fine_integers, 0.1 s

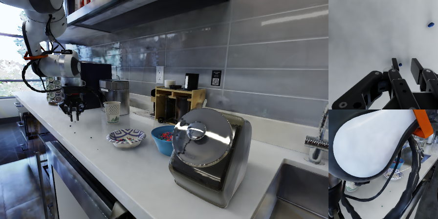R 527 382 22, 0 0 -100, -94 33 0, 26. Camera -6 -442 280, 86 46 -22, 48 -88 3
52723,38165,2208,18140,-25576,0,2622

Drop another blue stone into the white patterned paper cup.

52983,38453,2013,18149,-25626,-4,2652
